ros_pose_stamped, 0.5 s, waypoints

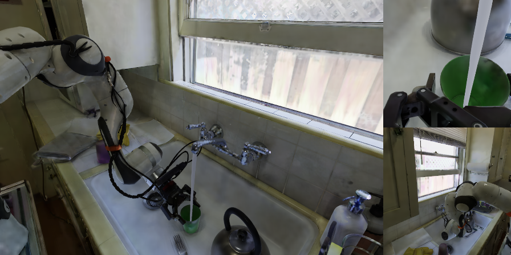R 510 -143 -104, 18 -88 -43, -98 -20 0, 89. Camera 163 -532 547, 58 67 -47, 76 -65 1
pose: {position: {x: 0.5099, y: -0.1430, z: -0.1041}, orientation: {x: 0.657, y: -0.533, z: 0.413, w: 0.337}}
gripper: {position: 0.0886}

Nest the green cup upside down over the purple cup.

pose: {position: {x: 0.5085, y: -0.1432, z: -0.1050}, orientation: {x: 0.657, y: -0.536, z: 0.408, w: 0.339}}
